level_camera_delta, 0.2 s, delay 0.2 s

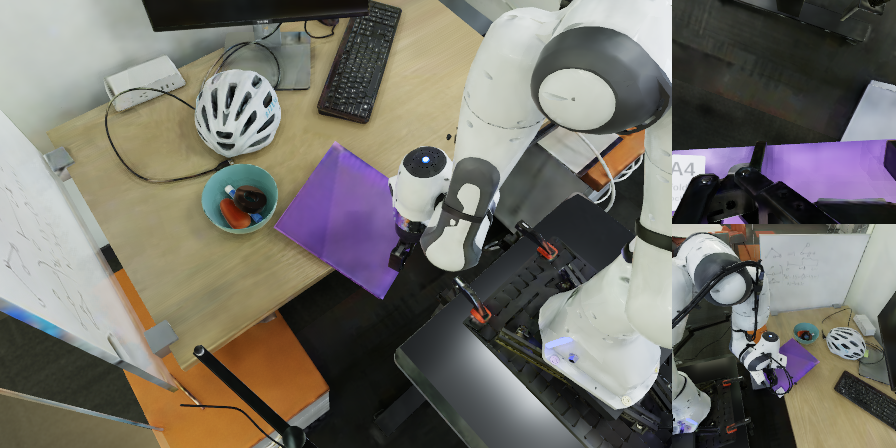R 172 995 442, 7 100 -4, -53 0 -85, 88. Camera 987, 1 89 46, 100 -1 0

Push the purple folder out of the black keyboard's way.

R500497500500500500500
